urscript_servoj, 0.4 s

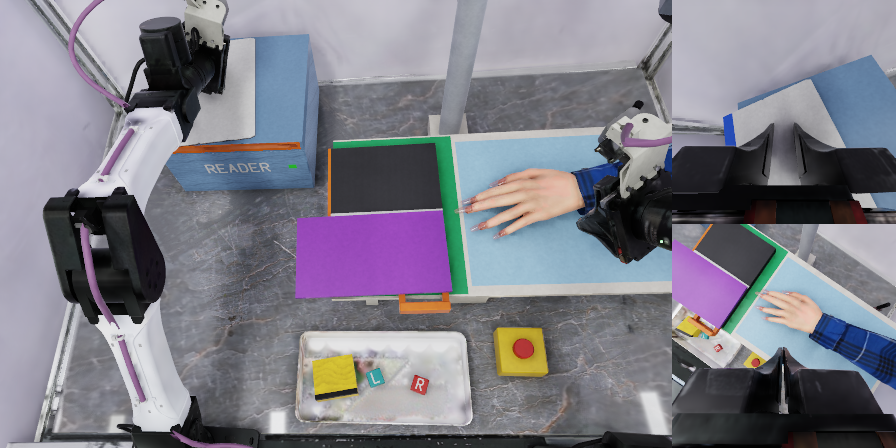R joints -1 66 71 -52 -29 -27, 285 -239 256, 61 47 -64, 62 -79 0, 0. L joints 2 124 105 -3 5 20, 632 326 183, 92 -5 -40, -17 -95 -27, 28. Camera -4 4 835, 43 11 -89, 6 -99 -10
servoj([-0.0176, 1.1460, 1.2447, -0.9161, -0.5027, -0.4716]) # right
rq_move(255) # right
servoj([0.0376, 2.1673, 1.8266, -0.0594, 0.0811, 0.3406]) # left
rq_move(166) # left

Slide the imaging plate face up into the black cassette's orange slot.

servoj([0.0615, 2.1638, 1.8381, -0.1270, 0.0585, 0.3665]) # left
rq_move(168) # left
